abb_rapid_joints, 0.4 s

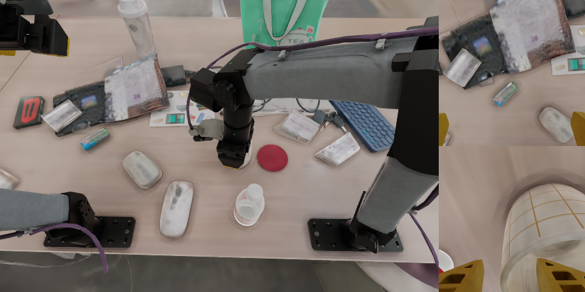R joints 56 107 79 -65 -4 -20, 176 -33 66, -9 0 -100, 96 -26 -9, 38. L joints 12 77 96 -82 5 11, 277 351 296, 46 1 -89, -1 -100 -2, 93. Camera -83 -5 550, 51 2 -86, 1 -100 -1
T_ROB_R: MoveAbsJ [55.5,106.6,79.0,-65.1,-4.4,-19.6], vmax, fine, tool0;
T_ROB_R: g_MoveTo 37.6;
T_ROB_L: MoveAbsJ [11.7,76.8,96.5,-82.3,5.0,11.2], vmax, fine, tool0;
T_ROB_L: g_MoveTo 93.0;

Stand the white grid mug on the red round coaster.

T_ROB_R: MoveAbsJ [56.1,106.6,77.6,-62.7,-4.5,-19.2], vmax, fine, tool0;
T_ROB_R: g_MoveTo 37.9;
